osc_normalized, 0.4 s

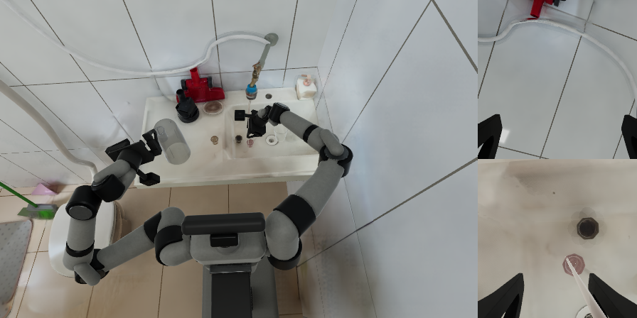R 505 -86 63, 5 44 -90, 100 -7 2, 49. L 277 245 396, 93 -1 -38, -12 94 -31, 89. Camera -142 -41 1028, 47 1 -88, -3 -100 -2

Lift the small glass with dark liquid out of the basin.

[0.283, 0.090, -0.449, 0.083, 0.011, -0.039, -0.10, 0.000, 0.000, 0.000, 0.000, 0.000, 0.000, -0.97]
